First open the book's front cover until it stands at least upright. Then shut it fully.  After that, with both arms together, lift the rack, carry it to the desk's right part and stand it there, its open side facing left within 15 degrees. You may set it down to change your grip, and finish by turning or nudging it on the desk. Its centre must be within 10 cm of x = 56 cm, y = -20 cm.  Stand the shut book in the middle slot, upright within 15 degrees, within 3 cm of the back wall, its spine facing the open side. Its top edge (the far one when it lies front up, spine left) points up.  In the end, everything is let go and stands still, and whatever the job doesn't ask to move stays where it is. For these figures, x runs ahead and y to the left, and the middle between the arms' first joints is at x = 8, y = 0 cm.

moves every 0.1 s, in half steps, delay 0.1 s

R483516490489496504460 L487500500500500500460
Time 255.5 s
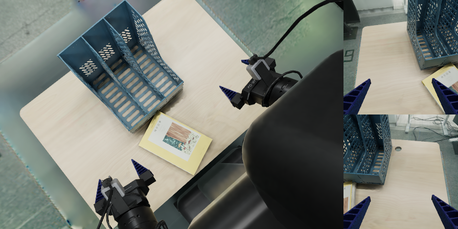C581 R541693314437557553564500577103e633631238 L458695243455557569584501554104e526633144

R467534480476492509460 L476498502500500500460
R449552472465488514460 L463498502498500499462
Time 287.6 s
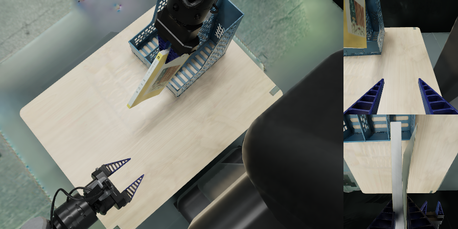C581 R490668319477595478569500428017e573591335 L473697246570537561566500424059e443617166

R457472565511500488490
R466478552510500490490
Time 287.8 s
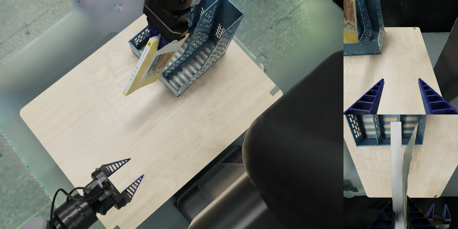C581 R485665325482597482570500428017e566589334 L473697245570538561566500425059e443617166

R478486536508500493490
R484490525505500496490
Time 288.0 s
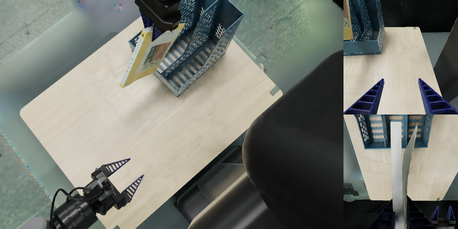C581 R483664329484598485570500428017e561588332 L473697245570538561566500425059e443617166

R493496512
R499498504
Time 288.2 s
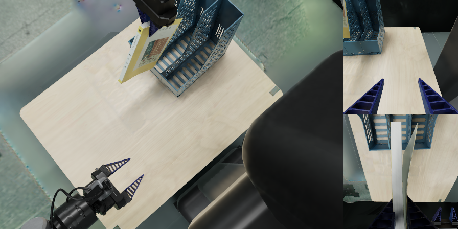C581 R482663331485598486570500428017e559588332 L473698245570538561566500425059e443617166

hold
hold
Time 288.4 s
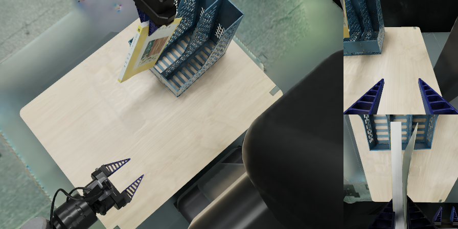C581 R482663331485598486570500428017e558588332 L473698245570538561566500425059e443617166

R513504512506500492490
R526510525512500487490
R540516537519500482490
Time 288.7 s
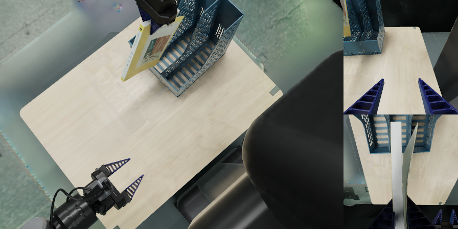C581 R484664333489599490570500428017e558587331 L473698245570538561566500425059e443617166

R551518543522500477490
R554530548525500474490
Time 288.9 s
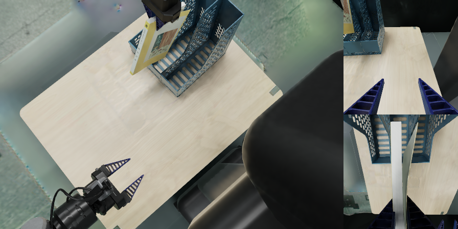C581 R490666338498600498569500428017e557586331 L473698245570538561566500425059e443617166

R553540547525500474490
R554562548524500475490
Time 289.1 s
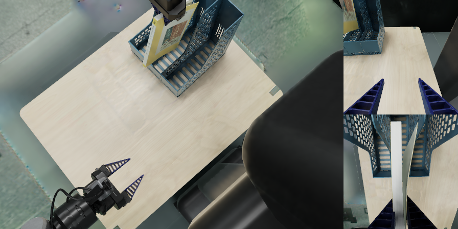C581 R495670343507599507569500428017e555587330 L473698245570538561566500425059e443617166

R553576547522500477490
R547580537518500479490
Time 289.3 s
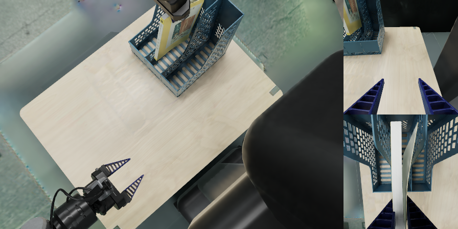C581 R500677348515598516570501428017e553589329 L473698245570538561566500425059e443617166

R540576533513500482490e483552490
R529562524510502487490e489550492
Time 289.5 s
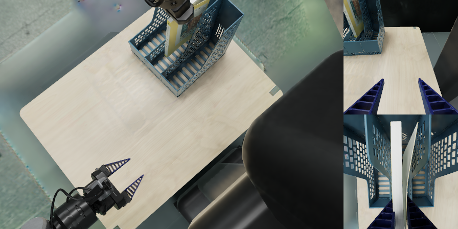C581 R504685352521595522570501429017e552594328 L473698245570538561566500425059e443617166

R524556515506502492490
R511540508
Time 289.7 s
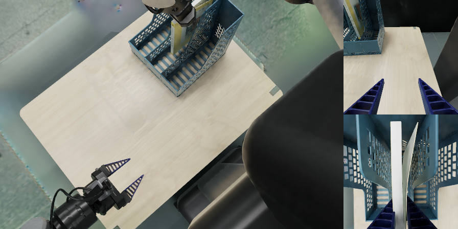C581 R506690354524594524570500428017e551598328 L473698245570538561566500425059e443617166

R511530506
R506516502
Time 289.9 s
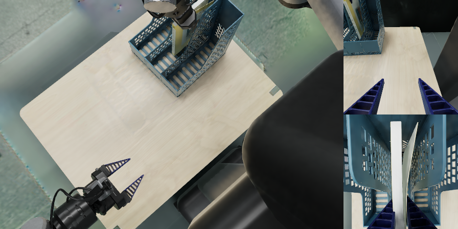C581 R507693354524594524569501428017e551600327 L473698245570538561566500425059e443617166

R504508501
R503502502
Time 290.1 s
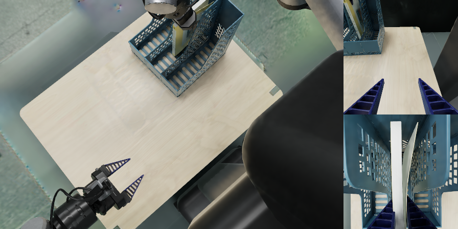C581 R507694354524594524569500428017e551600327 L473698245570538561566500425059e443617166

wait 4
R501506498
R500510500
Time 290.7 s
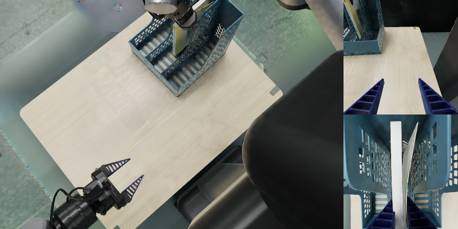C581 R507695354524594524570500428017e550601327 L473698245570538561566500425059e443617166

R500510500
R502510501
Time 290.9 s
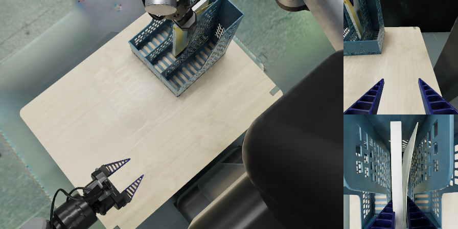C581 R507696354525594524569500428017e550601327 L473698245570538561566500425059e443617166

R500512500
R500508500
